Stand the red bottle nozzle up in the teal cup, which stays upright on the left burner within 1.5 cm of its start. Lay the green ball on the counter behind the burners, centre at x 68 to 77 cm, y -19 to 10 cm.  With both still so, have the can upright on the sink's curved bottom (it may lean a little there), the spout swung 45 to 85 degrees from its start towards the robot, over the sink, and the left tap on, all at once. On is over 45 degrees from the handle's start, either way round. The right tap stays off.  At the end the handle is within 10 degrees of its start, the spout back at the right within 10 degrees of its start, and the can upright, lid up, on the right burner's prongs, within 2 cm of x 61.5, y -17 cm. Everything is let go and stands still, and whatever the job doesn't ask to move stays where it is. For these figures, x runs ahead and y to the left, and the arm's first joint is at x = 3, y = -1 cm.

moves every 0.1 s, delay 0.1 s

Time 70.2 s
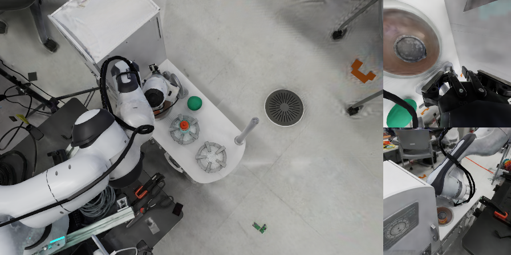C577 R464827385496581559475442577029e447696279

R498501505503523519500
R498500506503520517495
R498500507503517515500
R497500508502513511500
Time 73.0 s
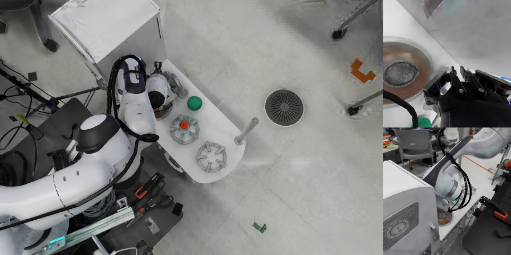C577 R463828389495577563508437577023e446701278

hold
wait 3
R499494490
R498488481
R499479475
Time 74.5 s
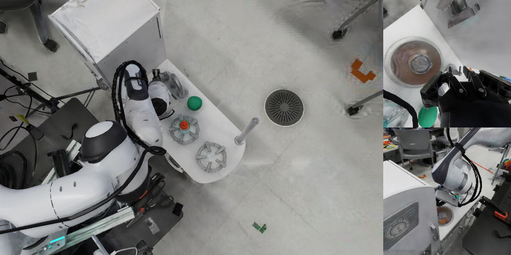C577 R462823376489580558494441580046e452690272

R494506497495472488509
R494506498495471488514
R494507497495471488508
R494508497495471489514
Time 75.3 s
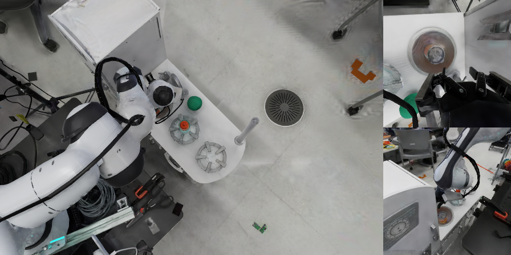C577 R459827370481590539445457571080e447681281

R494511495495470489508
R494511494495470489506
R493511494494470490500
R493511494494470490500
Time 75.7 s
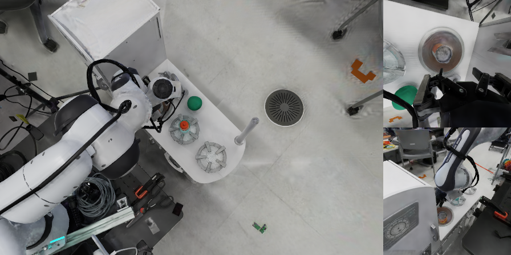C577 R459829366482594529424468557088e443679285

R494511494494469490500
R494511493494469490500
R494511492494469490500
R494511491494469491500
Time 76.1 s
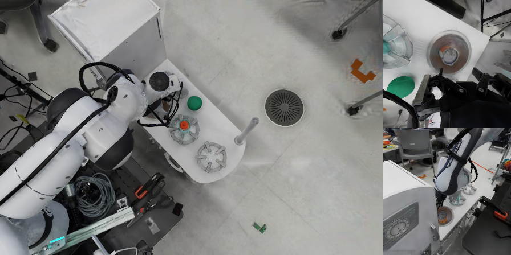C577 R459831362486597518410480538088e439678289

R493511491494469491500
R493511491494470491500
R493511491494472492500
R492510493495476494500
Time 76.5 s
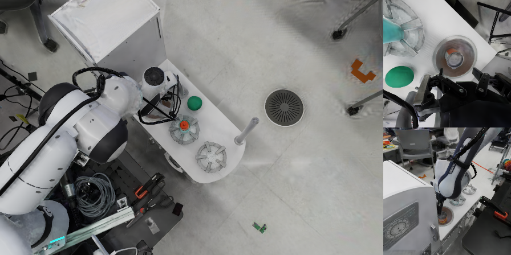C577 R460833359492599509402491515088e435677293

R491510494495477495500
R492510493495477495500
R492510493495478495500
R491511495495480496500
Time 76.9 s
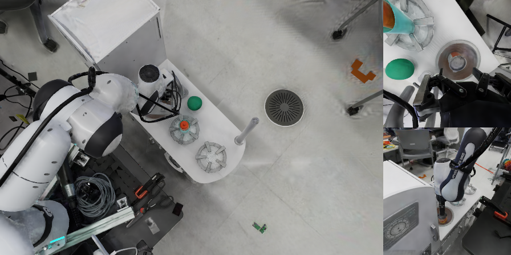C577 R461834357498600504400498499088e432677295

R489511496496482497500
R488510498497486498500
R489510499498489500500
R488509500498491501500
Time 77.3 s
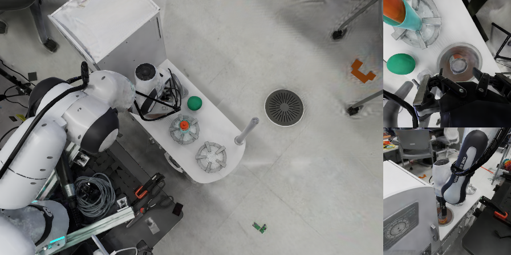C577 R461834356501600501400501491088e430677297

R489509500499492501500
R489509500499492501500
R488509500499492501500
R489509500499494501500
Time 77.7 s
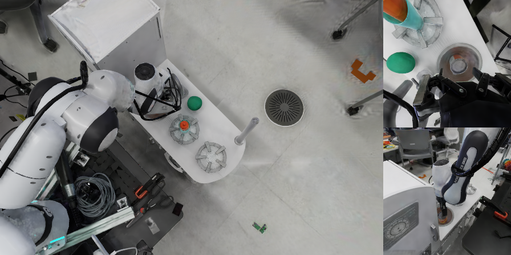C577 R461835355501600500401501487088e430677297

R490508501500496501500
R494507502
R498504502
R501502503
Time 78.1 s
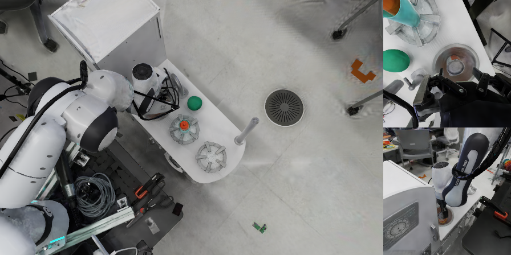C577 R458836355500600499402500483088e429678297

R503501504
R503500504
R502501503
R501501502
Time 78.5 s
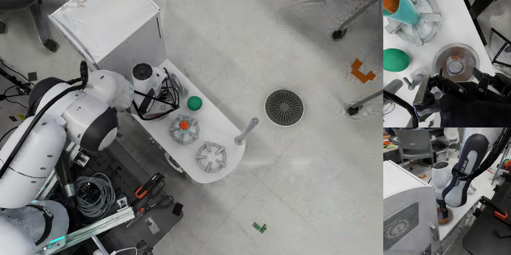C577 R458836355500600499402500483088e429678297

hold
hold
hold
hold
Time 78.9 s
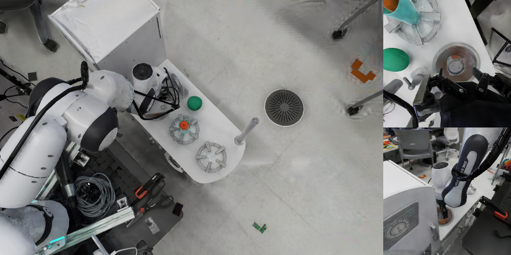C577 R458837356500600500401500483088e429679297

hold
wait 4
R502514502
R504529505
R504529505
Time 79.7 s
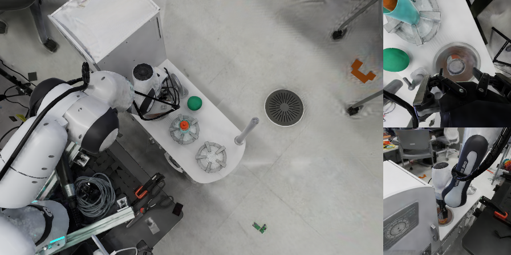C577 R459838356500600500401500483088e429681297

R503532504
R502531503
R502526503
R502523502
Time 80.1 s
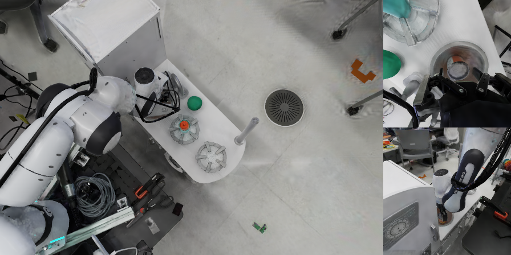C577 R459847356500600501401500484088e429689297

R501513500
R500504499
hold
R501496500
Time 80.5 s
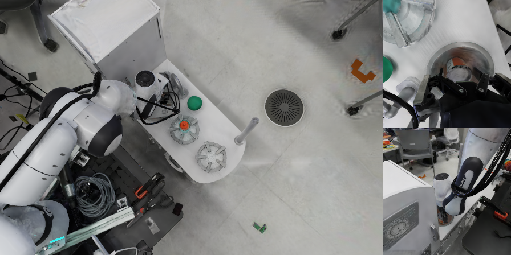C577 R458851356500600500401500484088e429693297

R501496500499500500460
R500495499499500500460
R500495499499500500460
R500495499499500500460
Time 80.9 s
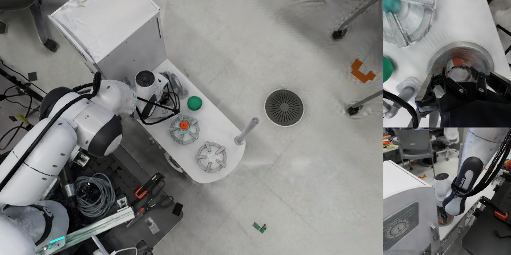C577 R458851356500600501401500484066e429693297

R500494499499500500460
R499494498499500500460
R498482496499500500460
R497471494
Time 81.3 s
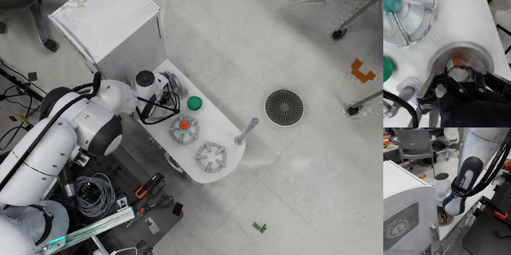C577 R459850356500600501401500484065e429691297

R497467493
R497466493
R498474495
R499482496
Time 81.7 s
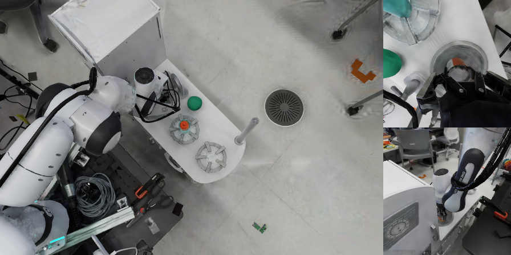C577 R459843357501600501401501483065e429686297

R498490495
R497494494
R497495493
R497495494
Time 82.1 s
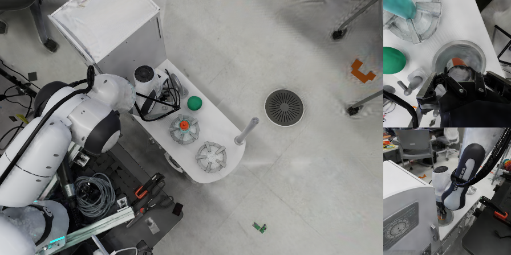C577 R459842357501600501401501483065e429684297

R497495494
R498495495
R499495496
R499497497
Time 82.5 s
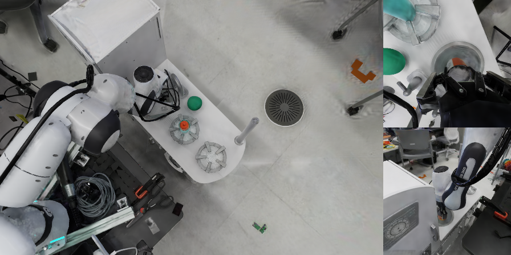C577 R458841356500600501401500483065e429683297

R500498498
hold
hold
hold
